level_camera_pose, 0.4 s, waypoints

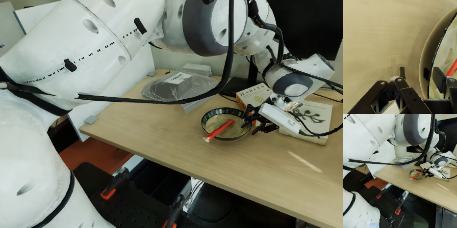R 240 567 632, -48 85 21, -78 -52 34, 46. Camera 602, -7 58 81, 99 12 0
R560642408452585521422448534046

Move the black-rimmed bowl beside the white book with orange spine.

R560640407452585521422448535050
